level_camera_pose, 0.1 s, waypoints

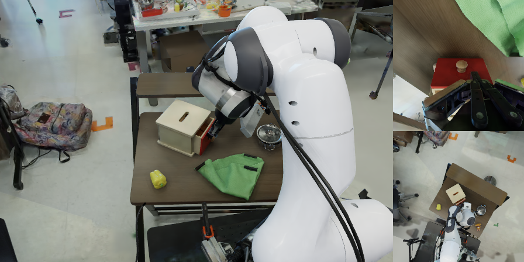R 52 896 926, -36 92 17, -42 0 -91, 0. Camera 984, 0 69 73, 100 0 0
R513724481464592517458500409000

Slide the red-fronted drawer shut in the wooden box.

R506724485462591518456500410001
